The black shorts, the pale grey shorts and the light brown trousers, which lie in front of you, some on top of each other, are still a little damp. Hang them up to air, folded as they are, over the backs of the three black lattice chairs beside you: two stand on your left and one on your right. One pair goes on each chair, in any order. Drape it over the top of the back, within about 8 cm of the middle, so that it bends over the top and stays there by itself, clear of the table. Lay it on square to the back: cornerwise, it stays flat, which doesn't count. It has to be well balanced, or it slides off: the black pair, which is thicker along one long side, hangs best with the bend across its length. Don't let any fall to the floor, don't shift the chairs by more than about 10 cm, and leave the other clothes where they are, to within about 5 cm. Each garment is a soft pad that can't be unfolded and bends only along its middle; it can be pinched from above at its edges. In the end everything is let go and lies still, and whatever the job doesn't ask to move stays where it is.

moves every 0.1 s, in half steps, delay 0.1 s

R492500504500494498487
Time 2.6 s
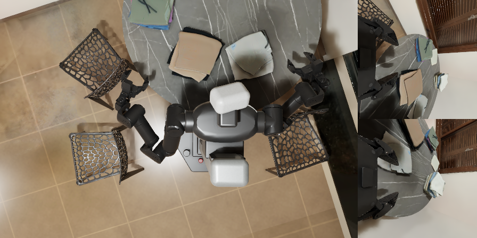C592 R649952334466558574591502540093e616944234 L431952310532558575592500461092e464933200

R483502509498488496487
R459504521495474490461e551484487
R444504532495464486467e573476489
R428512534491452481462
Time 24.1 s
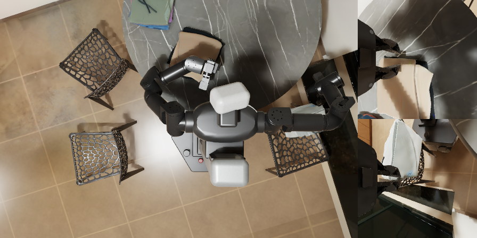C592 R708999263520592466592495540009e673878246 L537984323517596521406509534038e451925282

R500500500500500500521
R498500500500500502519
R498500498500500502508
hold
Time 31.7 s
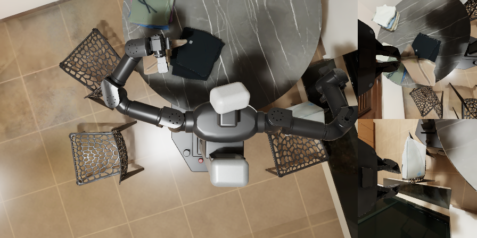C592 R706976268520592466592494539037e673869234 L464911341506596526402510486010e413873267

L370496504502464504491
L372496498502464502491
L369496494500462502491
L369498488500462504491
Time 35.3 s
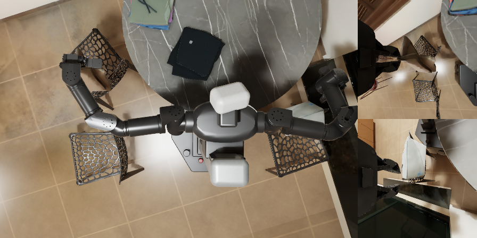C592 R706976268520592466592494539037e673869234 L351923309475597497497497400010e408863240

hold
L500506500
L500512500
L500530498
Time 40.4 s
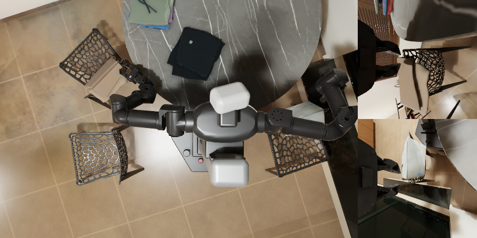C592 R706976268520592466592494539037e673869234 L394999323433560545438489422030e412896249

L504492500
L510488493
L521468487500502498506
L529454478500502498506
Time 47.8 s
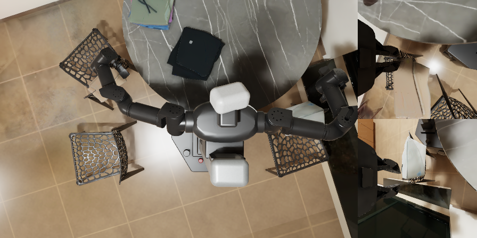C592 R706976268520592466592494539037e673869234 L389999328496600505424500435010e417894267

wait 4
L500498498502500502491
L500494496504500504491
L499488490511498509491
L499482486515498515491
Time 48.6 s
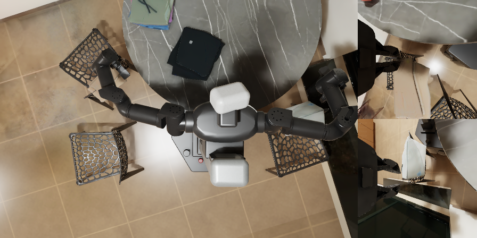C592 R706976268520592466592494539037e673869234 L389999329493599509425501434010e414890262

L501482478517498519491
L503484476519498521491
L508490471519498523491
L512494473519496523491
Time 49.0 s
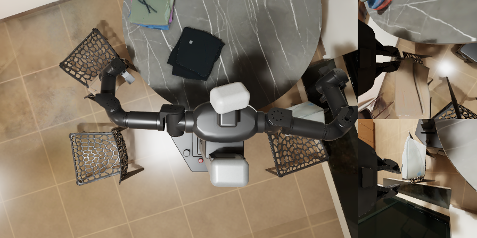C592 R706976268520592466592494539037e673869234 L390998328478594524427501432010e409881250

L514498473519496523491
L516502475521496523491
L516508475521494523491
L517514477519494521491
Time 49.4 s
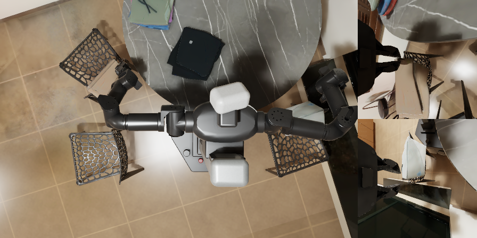C592 R706976268520592466592494539037e673869234 L391997326461583539429500430010e408878246

L517522479517494521491
L517526479517494519491
L517530481513494513491
L511532483511494511491
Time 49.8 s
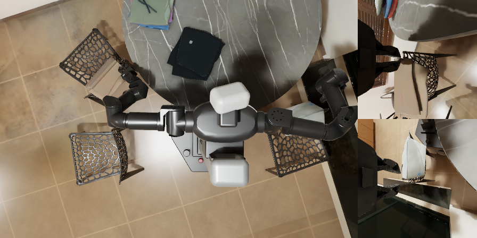C592 R706976268520592466592494539037e673869234 L394999324449571548431500428009e409886246

L505530490506496508491
L505532490
L500518494500498502491
L498516492
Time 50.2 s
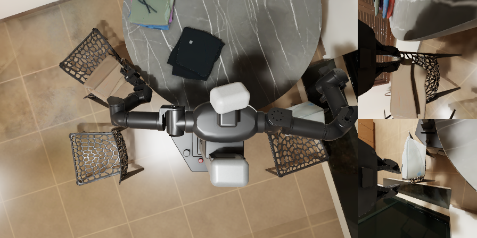C592 R706976268520592466592494539037e673869234 L395999324446567551432500427010e411893247

L499514488
L499512488
L499512486
L499512486
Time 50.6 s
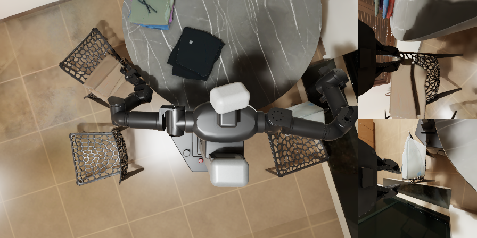C592 R706976268520592466592494539037e673869234 L395999325446566551432500427010e412894247

L499510486
L499510486
L499510486
L499510486
L501506484
L503504482
L505500482
L505496482
L501496486
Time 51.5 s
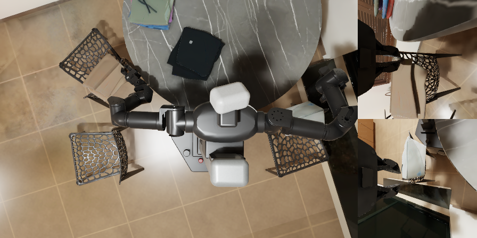C592 R706976268520592466592494539037e673869234 L396999324446567551432500427010e411894247

L499500488
L497500490
L497500490
L497500490
L497500490
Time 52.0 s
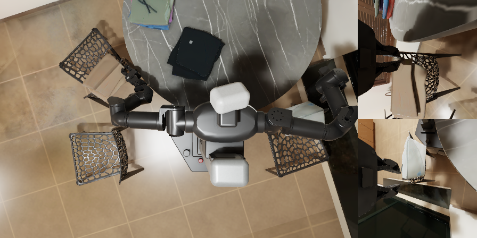C592 R706976268520592466592494539037e673869234 L396999323446567551432500427010e411893247

L495502490
L496502492
L498502494
hold
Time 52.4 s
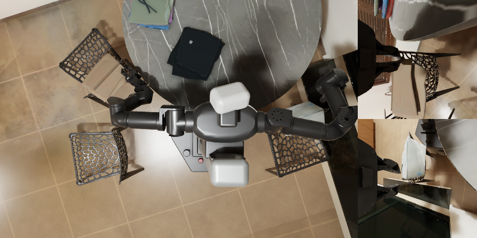C592 R706976268520592466592494539037e673869234 L396999322446568550432500427010e411893246

hold
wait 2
L498498502504500502491
L494498504506502504491
L495498508506502506491
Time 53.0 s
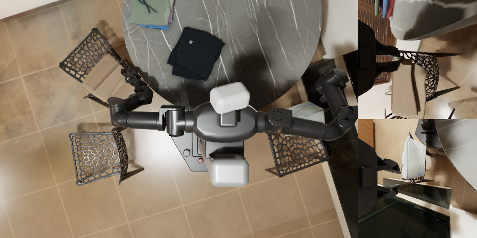C592 R706976268520592466592494539037e673869234 L395999322445566551432500427010e411894246

L495496510508502507491
L499496510506500506491
L500498506
L500498506
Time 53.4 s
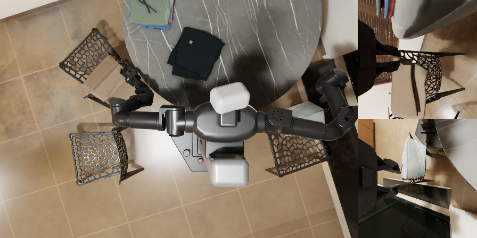C592 R706976268520592466592494539037e673869234 L394999322443563553432500427010e412896246

L500496508
L500496508
L500496508
L500498506
L500498506
L502498506
L502498504
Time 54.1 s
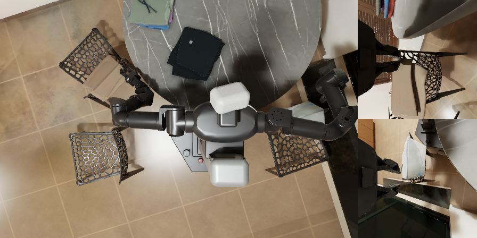C592 R706976268520592466592494539037e673869234 L394999323443562553432500427010e412896246

L500498504
hold
hold
hold
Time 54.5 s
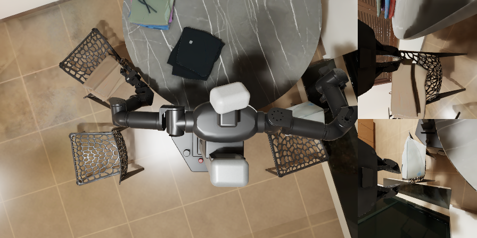C592 R706976268520592466592494539037e673869234 L394999323443562553432500427010e412896246

hold
hold
L500500500500500500521
L500500500500500500521
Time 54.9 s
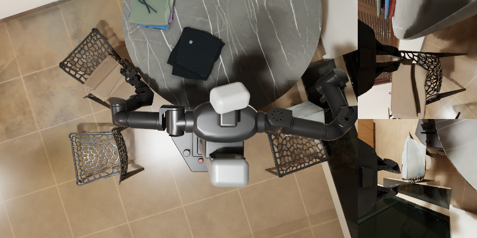C592 R706976268520592466592494539037e673869234 L394999323443562553432500427011e412896246

L500500498500500500518
L500500496500500500507
hold
L500502496
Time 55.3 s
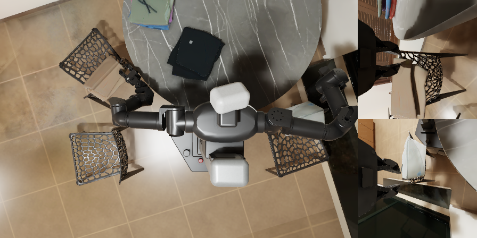C592 R706976268520592466592494539037e673869234 L394999324443562554432501427029e412896246

L500502496
hold
L504496496
L506490494
L513476487498500500505
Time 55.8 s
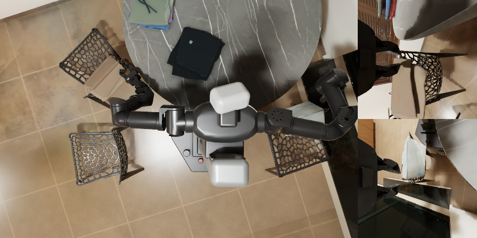C592 R706976268520592466592494539037e673869234 L395999323443562554432501427029e412894246

L519464481498500500505
L523448479500500500507
L521440477
L519430481
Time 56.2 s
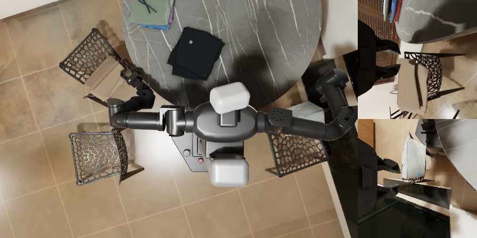C592 R706976268520592466592494539037e673869234 L399994319443562553432500427036e410887245

L517422485
L513424489
L510430493
L506448498
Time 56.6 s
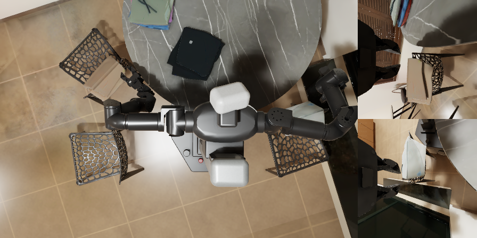C592 R706976268520592466592494539037e673869234 L402980316443563553432499427037e408876243

L502466502
L502484502
L500492502
L500496502
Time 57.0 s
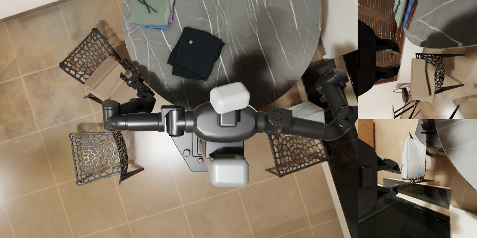C592 R706976268520592466592494539037e673869234 L402976316443563553432500427037e408871242

L498496504
L498498504
L498498502
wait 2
L514496501498504498500
L528494502496508498500
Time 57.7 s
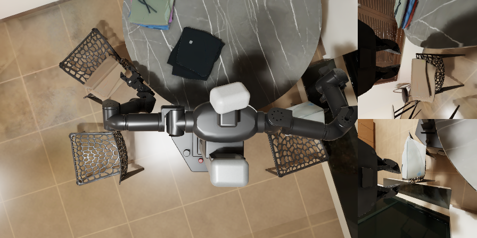C592 R706976268520592466592494539037e673869234 L403976316443563553431499427037e408870242

L566488504490516497500
L594484504484524497500
L625476508480532495500
L637472510478534495500
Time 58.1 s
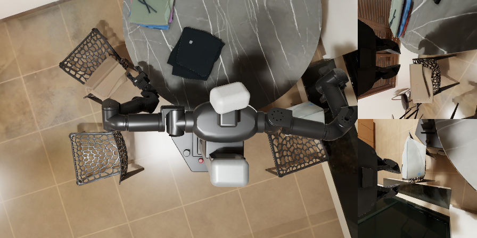C592 R706976268520592466592494539037e673869234 L420974315453570553421493440037e408868242

L645472511478536493500
L647474513480536493500
L649478515480536493500
L651480515480538493500e502566534
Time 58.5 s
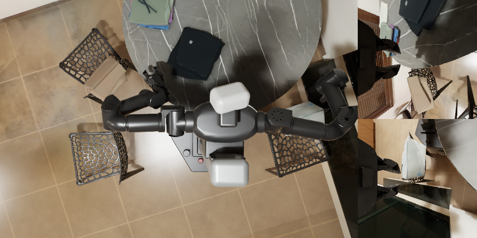C592 R706976268520592466592494539037e673869234 L448970315468582548408486463037e408872245

L651482517479538491500
L651486517479536491500
L652492521481536491500
L653496519479536491500e573658576
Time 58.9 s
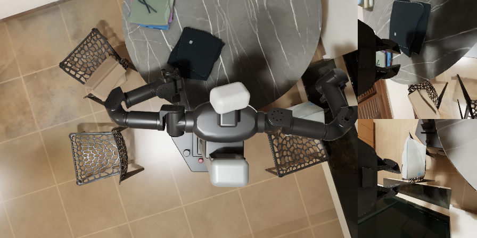C592 R706976268520592466592494539037e673869234 L477969316483590539401486491037e414892256

L653502515477536491500e593646586
L657508514477536489500
L651512513477536491500
L651514509478536493500
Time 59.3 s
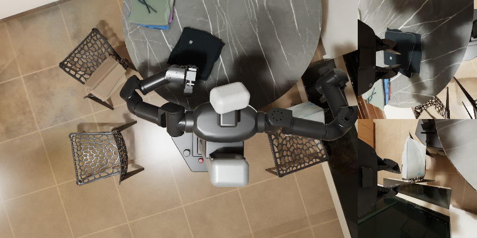C592 R706976268520592466592494539037e673869234 L507970318496597526402491519037e432913274

L639522507478534495500e604512602
L629528506480532495500e600492594
L595540508486524499500
L572550504488518499500
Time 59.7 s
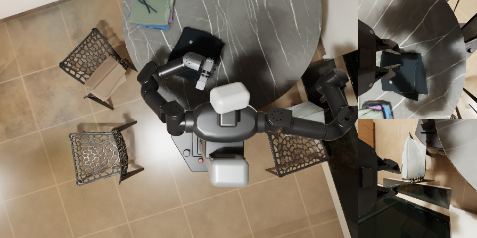C592 R706976268520592466592494539037e673869234 L531976319504599512408499540037e450917290

L542558501492510500500e540492528
L524556503496506500500e521490519
L506542504
L502528500
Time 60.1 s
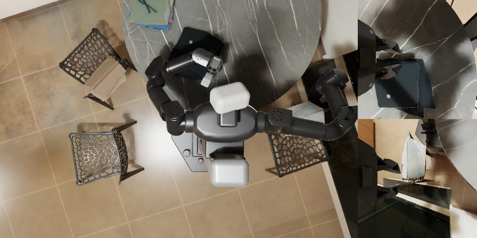C592 R706976268520592466592494539037e673869234 L537986320504600508410500544037e457916295

L502514498
L504508494
L504504494
L504502496
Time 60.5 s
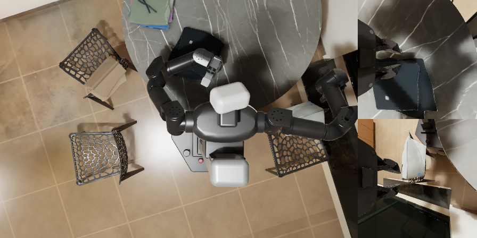C592 R706976268520592466592494539037e673869234 L537987320504600508410500545037e458917295

L502502496
L502502496
L502502496
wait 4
L502504500
L500506500
L500508502
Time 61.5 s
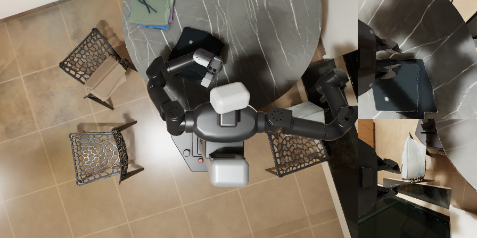C592 R706976268520592466592494539037e673869234 L538988320505600508411501545037e458917295

L498510502
L498510502e498490508
L498508500e496488508
L494506506
